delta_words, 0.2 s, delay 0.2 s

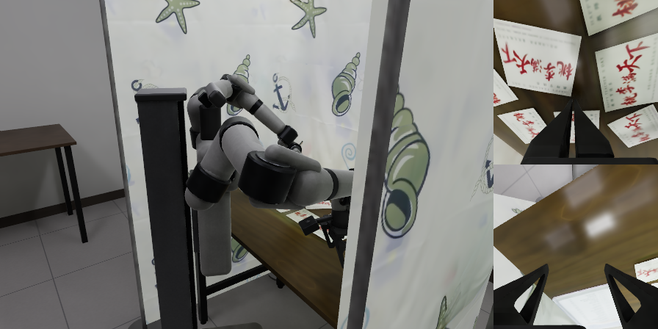R 242 536 782, -1 100 -2, -14 1 99, 89. L 217 592 1279, 5 100 -6, -98 4 -21, 3. Base. Camera 616, 0 34 94, 100 0 0

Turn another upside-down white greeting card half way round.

R right 0 tipaway 0 L right 4 down 7 tipaway 0 close 1 B500500500
